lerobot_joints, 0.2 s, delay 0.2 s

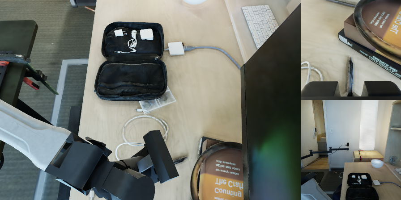R joints -30 165 141 -25 -34 -34, 597 -254 12, 75 22 -63, 29 -96 1, 7. Camera 567 -324 542, 4 46 -89, 100 -7 1
{"j1.pos": -29.7, "j2.pos": 165.1, "j3.pos": 140.7, "j4.pos": -24.8, "j5.pos": -34.3, "j6.pos": -33.9, "grip.pos": 10}

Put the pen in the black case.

{"j1.pos": -29.9, "j2.pos": 163.3, "j3.pos": 141.5, "j4.pos": -28.8, "j5.pos": -34.1, "j6.pos": -34.0, "grip.pos": 0}
